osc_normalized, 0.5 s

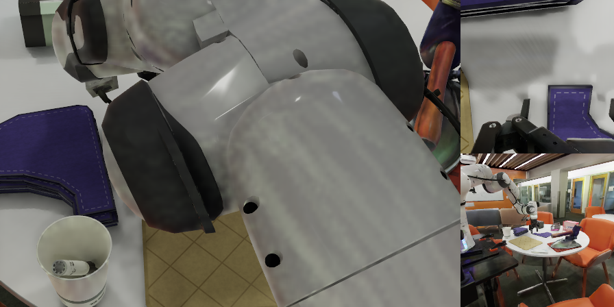R 712 196 16, 2 -3 -100, 99 14 2, 87. Camera -14 191 871, 60 -9 -79, -5 -100 8

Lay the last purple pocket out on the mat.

[-0.001, 0.002, -0.002, -0.003, 0.001, -0.009, -0.99]
